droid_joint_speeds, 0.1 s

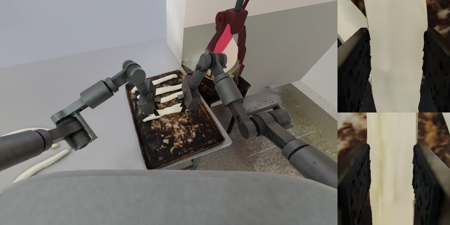R joints 159 -101 -104 -35 22 101 -77, 581 -66 143, -2 23 -97, 99 13 1, 23. L joints -134 -95 144 -73 -41 90 35, 560 81 138, 0 -28 -96, -100 2 -1, 28. Torso joints 428. Base. Camera 63 -2 808, 59 2 -81, 1 -100 -1

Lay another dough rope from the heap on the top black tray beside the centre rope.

[-0.02, 0.04, -0.03, 0.07, 0.04, -0.05, -0.20, 0.79, 0.10, -0.04, 0.03, -0.02, 0.11, -0.05, -0.19, 0.73, 0.000, 0.000, 0.000, 0.00]
